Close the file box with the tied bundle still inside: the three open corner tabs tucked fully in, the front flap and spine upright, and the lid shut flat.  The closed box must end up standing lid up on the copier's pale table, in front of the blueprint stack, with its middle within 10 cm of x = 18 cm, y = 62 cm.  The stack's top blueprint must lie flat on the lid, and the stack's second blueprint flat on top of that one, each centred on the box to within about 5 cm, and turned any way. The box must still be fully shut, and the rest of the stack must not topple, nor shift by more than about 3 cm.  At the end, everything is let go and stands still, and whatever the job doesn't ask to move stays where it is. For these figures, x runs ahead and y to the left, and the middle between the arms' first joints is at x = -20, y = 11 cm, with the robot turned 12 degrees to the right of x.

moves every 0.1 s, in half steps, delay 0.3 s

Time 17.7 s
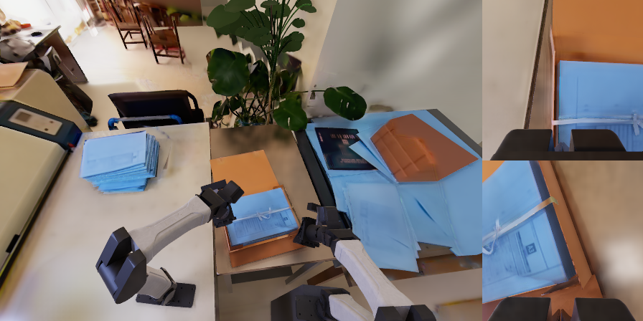C552 R556709311468586539591540486001 L487694326504594534595486527000

R506486481480530488500 L469490569504512501500
R505484478476530487500 L466490585504510501500
R505484485482526488500 L469486577506508499500
R506486483480528488500 L473492578508508500500
R506490481479530485500 L473498578509510498500
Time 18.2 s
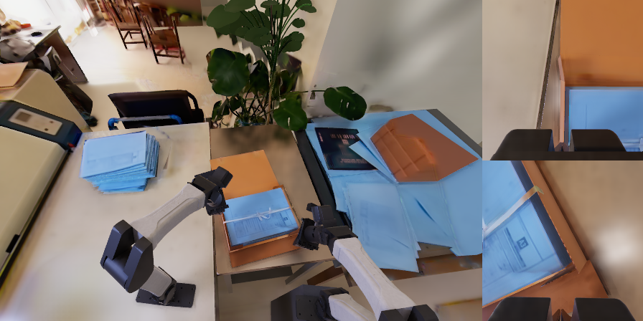C552 R555707308476591533590534472001 L479694338502595532595489528000

R503490478475530484500 L467504591509508498500
R505488485480526488500 L471502580511508498500
R504488480477530485500 L478510567510508500500
R501490474473536482500 L488518559511508498500
R494492468467540481500 L494512550511508498500
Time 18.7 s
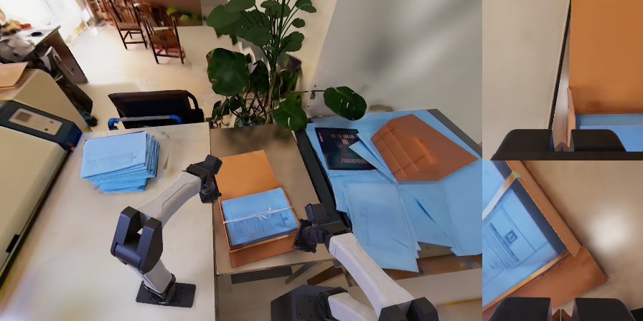C552 R553707305483596523587526459001 L471698350501595531595489529000

R495494466463544480500 L494502540510506500500
R496498469464546478500 L494490529510506500500
R496502471464546478500 L497488524508504500500
R499508477475536481500 L495488522506504499500
R501512484487524485500 L496488520506504499500
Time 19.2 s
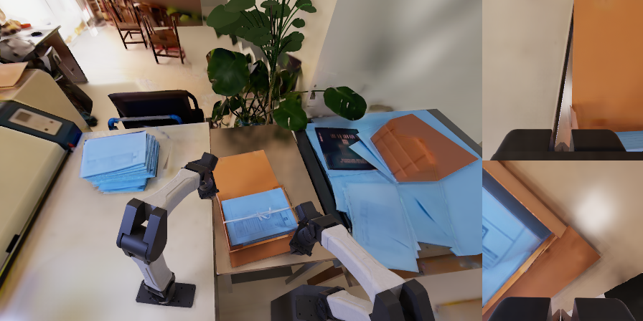C552 R551708299493600506580509440001 L470701355503594533596488527000

R503514495496516489500 L496488520506504499500
R507518497498510489500 L499490516
R508526500500508492500 L500494510
R507526504502506492500
R506520509504506493500
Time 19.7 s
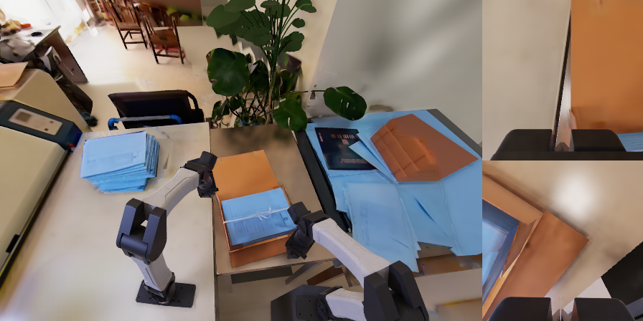C552 R549711296498600495572498430001 L470700357503594535596487525000

R505518513506504493500
R505518513506504493500
R506518509506504493500
R506518509504504493500
R506516509504504493500
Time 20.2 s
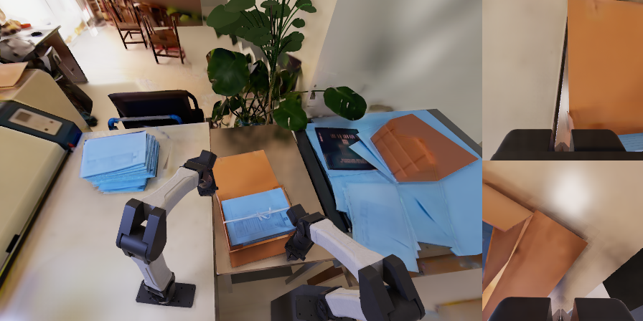C552 R549715296498600494571497430001 L470700358504593536596487524000

R506512509504504493500
R506510509504504493500
R506510509504504493500
R506510509504504493500
R506510509504504493500
R506510509506504493500
R506510509504504493500
R506510509504504493500
R502500509504504493500 L497516495
R498490508504504493500 L494530491
R497490516506504493500 L495540493
R495490523506504493500 L495546493
R495492532503506495500 L505534505
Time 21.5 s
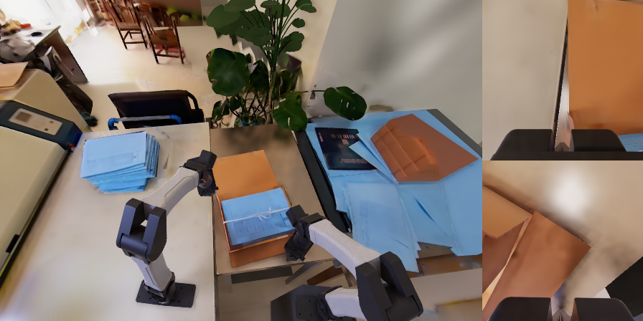C552 R549716295499600494571496430001 L470700358504593537596486524000

R492490537505506495500 L513522517
R491490545507506497500 L522514523
R489492553511506498500 L531502529
R488492559511504498500 L537494526
R487490561511504498500 L541492519
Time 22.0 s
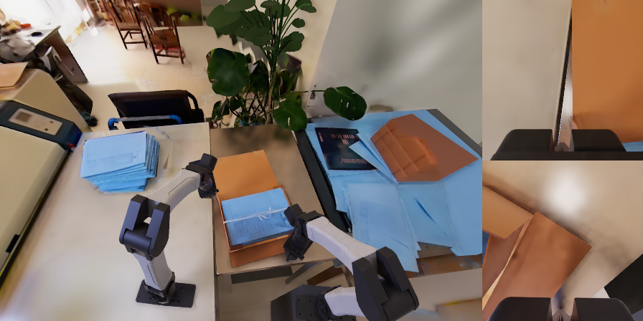C552 R549716296501600491571493430001 L470707359503594534596488525000

R488488555513504499500 L546498506
R492484549515504499500 L547500498
R491476551520504500500 L546502485
R491468553522504501500 L544502476497496504500
R488460557526504503500 L537502461497494505500
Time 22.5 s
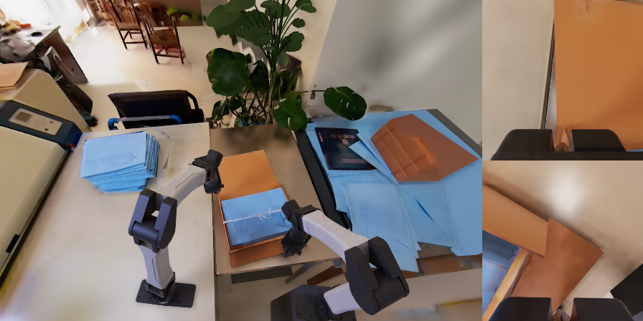C552 R548716299502599487571490431001 L477706364506593537596485522000

R487452561530504504500 L531502449497494505500
R486446567536504505500 L515502458497494505500
R485442572542504507500 L499504465496494507500
R483444580543504507500 L487498483499492506500
R482448586543504507500 L483496492499494506500
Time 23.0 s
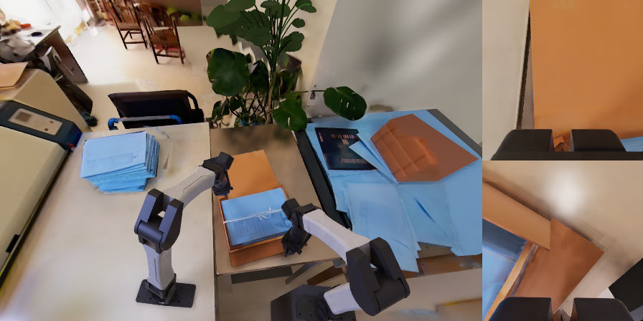C552 R548713300501599489571491430001 L486706360507593536596484521000

R480456596540504506500 L482496498499494506500
R478462604538504506500 L480496506499494506500
R476470614536504505500 L479494512499494506500
R476482615532506505500 L480496516499496506500
R482494596526506501500 L481500514498498508514
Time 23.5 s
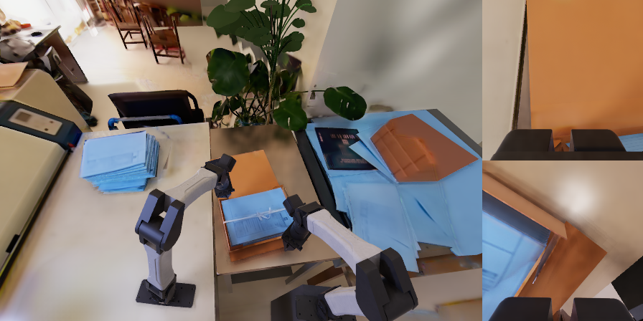C552 R546708304499600498572499430000 L486706360507593536596484522000

R491494563518506500500 L480506508496498507508
R496492548517504497500 L478506508494500507512
R497490544519504498500 L476504507494502507500
R503484523518504500500 L478502510496502507514
R508478502518504500500 L480502508496502507505
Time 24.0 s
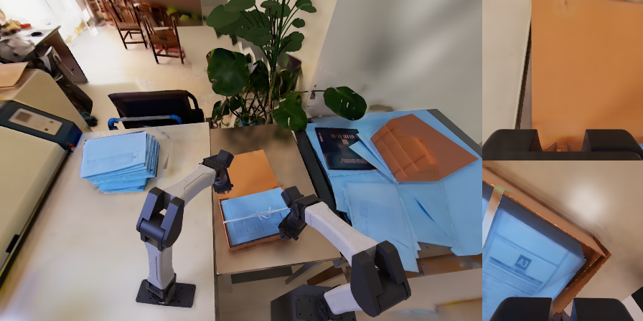C552 R543707313496600504571506430000 L485705365506593537595484525005

R528454504524492503500 L483504505495504505511
R545432507529478506500 L481504504495504505507
R542440513523478505500 L482506498495502505505
R544446524522470505500 L484506499495502505506
R542452535519460508500 L486506499495504505506
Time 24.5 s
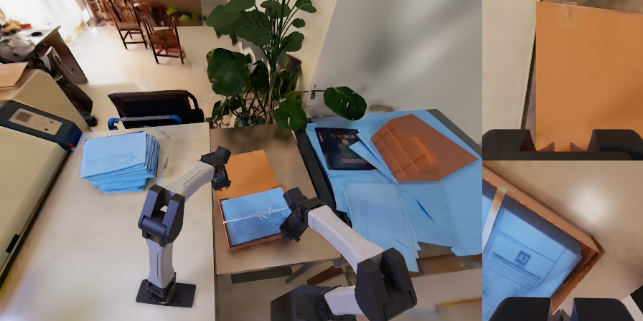C552 R546703313494599512573513433000 L482705370505592538596484525026

R531454535517466508500 L488506499495504505505
R532452554523462509500 L485506501493504505507
R526460561522456511500 L484506501493502505507
R519468555518462510500 L486506497493502503500
R524472568520462510500 L487508495493504503506
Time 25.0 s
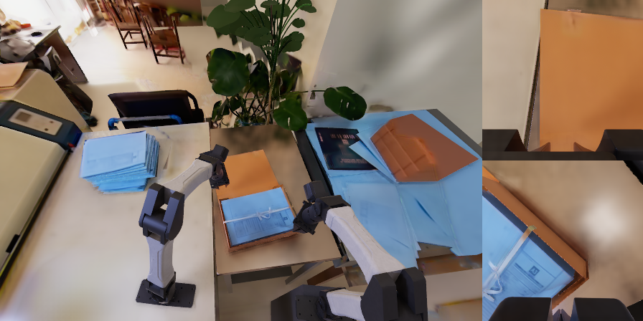C552 R555696320487597522581523446000 L480705372504592538596485525033

R521472576524456511500 L486510497493504503506
R515474566523464509500 L489508496495504503500
R519478575527462510500 L489512496495504503507
R516480579526458512500 L489514496495504503507
R513480572523464509500 L491514496495504503500
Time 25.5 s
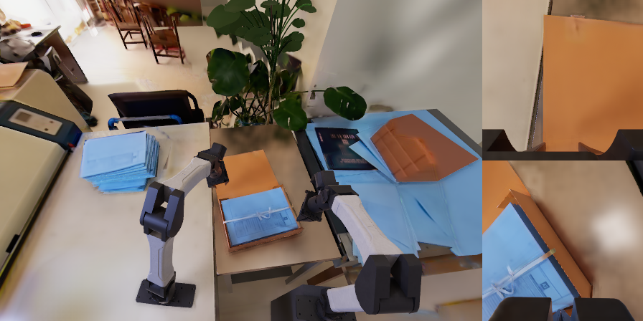C552 R560694331475593525589533467000 L478706374504593538596485526044

R516486581527464510500 L491520496495502503506
R512488580528460512500 L495522497496502501506
R510488571525466509500 L496518497
R510496578527464510500 L498520498
R506498581527460510500 L498520498
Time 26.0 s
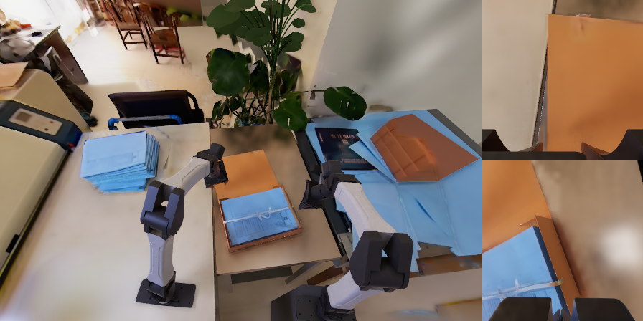C552 R563694343462588528590542491000 L476708374503593536596487526056

R504496570523466509500 L498520498
R502508570525466509500 L499524496
R499514565522464511500 L497528493
R497512561520468510500 L496530491
R492516556521470508500 L496532489
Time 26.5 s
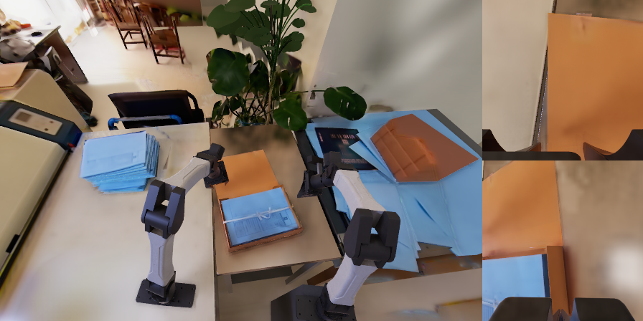C552 R565697356451582529587547514000 L476709375504593537596486526056

R490516539519474508500 L494532489
R488514538519476508500 L496530489
R489512541517478506500 L497528487
R490508537515482505500 L496526489
R490504530514488503500 L497526487
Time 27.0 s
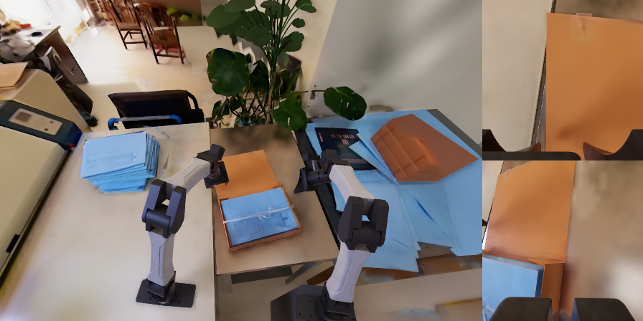C552 R563703364440576526579551533000 L476711376504593537596486526056

R489502524510492502500 L497526487
R489504522508496500500 L495528487
R489508522506498499500 L495528487
R487510522506498499500 L495528487
R488508518 L495528487
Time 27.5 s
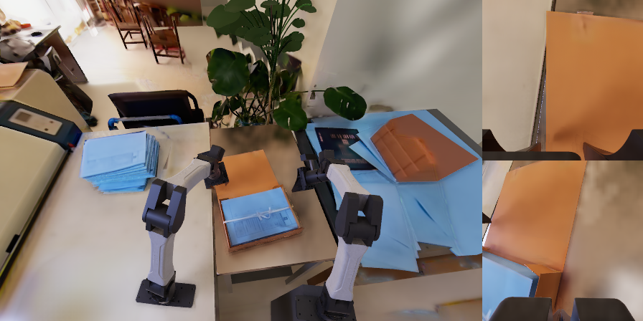C552 R562706368437573526576551541000 L476712376504593537596485526056

R491506514 L497524487
R492504511 L497522487
R492502509 L497520487
R492502507 L497520487
R492502507 L496518489
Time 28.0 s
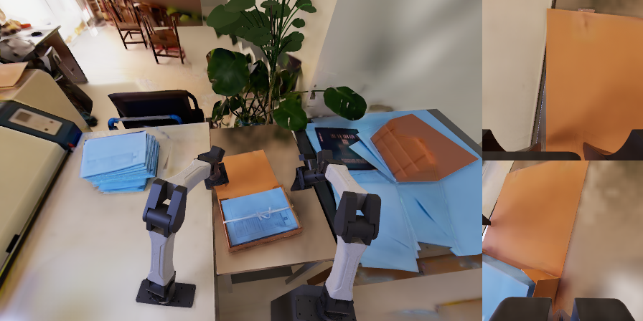C552 R562708370437573527576550543000 L476713376504593537596486526056

R494502507 L497512493
R496498507 L500504498
R500494508
R503492507
R501494504
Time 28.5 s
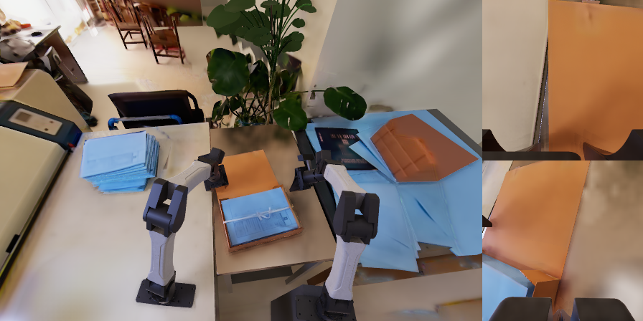C552 R561709370437573526575550543000 L476715374504593535596487525056

hold
hold
hold
R486498497 L500508502
R471498492 L499510504
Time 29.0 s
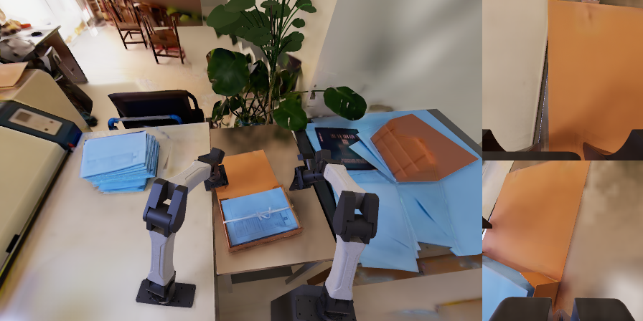C552 R561708371437573527575550543000 L476715374504593535596487525056

R451494481497496505500 L507510508502500498500
R436492466491494512500 L514508509503502496500
R435484458489492514500 L528504514506502491500
R440480457488494516500 L539498520509504488500
R442478455488492518500 L554496526510504482500
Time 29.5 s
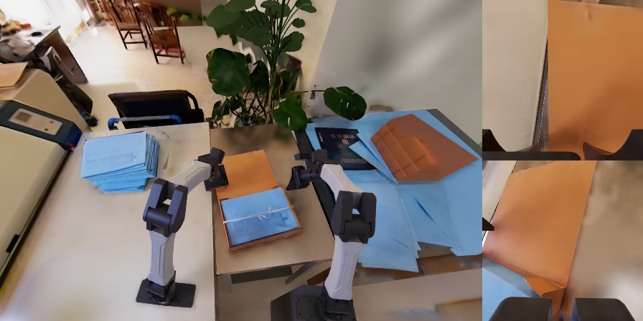C552 R554709370435572525574551544000 L476715374504593535596487525056

R437476452488492518500 L565494530513506478500
R438476452488490518500 L571490533514506474500
R443476451488490518500 L577488534516508473500
R451476453488492516500 L575488534516508473500
R451476453488492516500 L575488534516506473500
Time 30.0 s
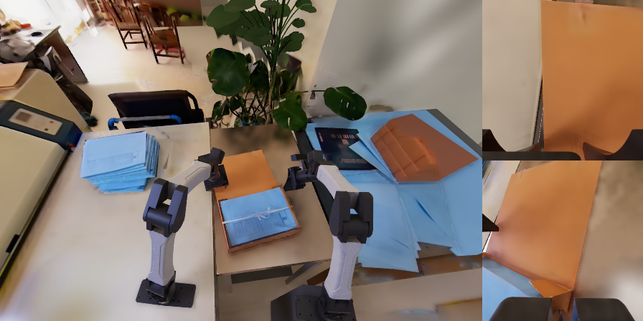C552 R552709370434571525573553543000 L476715374504593535596487525057

R451476453488492516500 L573458534516506475500
R451476453488490516500 L573428532516506475500
R451476453487490516500 L573422532516506475500
R460478459489492512500 L568412528513506476500
R469482465492494509500 L560410527515506479500
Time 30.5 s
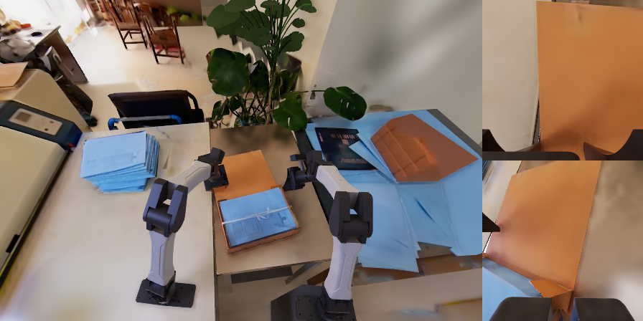C552 R552709370434571525573552543000 L476715374504594535596487525057

R489484475495498505500 L539424520512502484500
R508488483498500500500 L517438516512500492500
R534490493501502496500 L509442516513500478500
R561492503502502492500 L503442513514498462500
R555492501502502492500 L500442508515498448492
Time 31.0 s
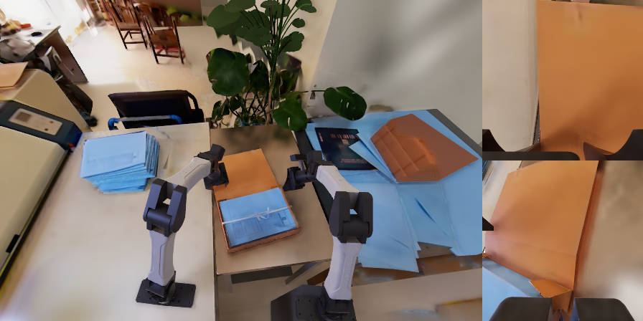C552 R552709370434571525573552543000 L476711374504595532596488525057

R545494499501502494500 L497438505516498444492
R523508486497498495500 L500436508518498443495
R510512480493496494500 L506438509521500441500
R505512478493496494500 L507442504519502441493
R504512480493496496500 L505442503518500443500
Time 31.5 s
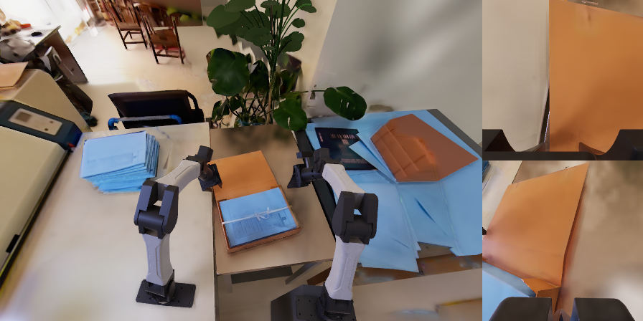C552 R559706373436571530575550543000 L472711372524592532590466529049

R506510483495498497500 L505442505520500443495
R505510487 L505442505520500443500
R504508493 L507444506520498443500
R503506495 L507446506518498443500
R501506494 L511454508518496443494
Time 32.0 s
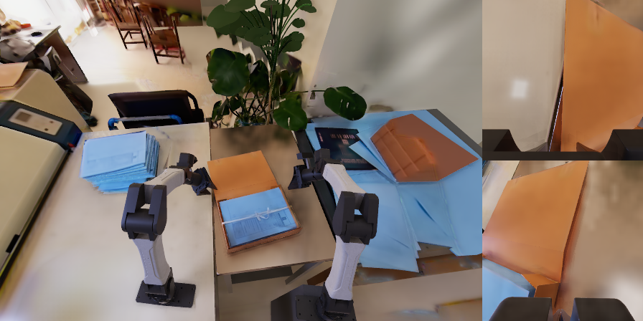C552 R559707371436572528575550543000 L469712369551579534573439530036

R501506496 L512460511516498442494
R501504496 L513472515515498458500
L513484515510500473505
L512486513505500485500
L510490510504500491500
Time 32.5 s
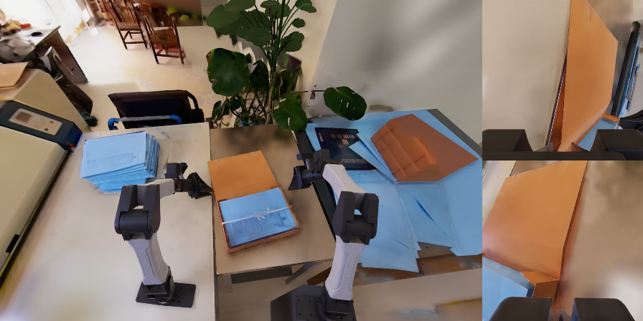C552 R559708370437573527575550543000 L468711368572557540550418527030

L509496508501498494500
L507500506
L505506503
L507508504
L507504504
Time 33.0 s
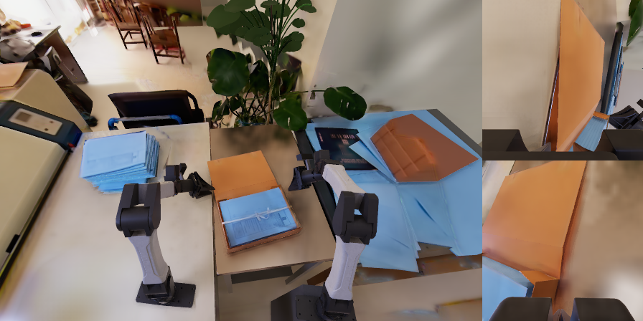C552 R559708370437573527575550543000 L469711370575552542546414523030

L506500501
L506494501
L508494502
L506494501
L508494502
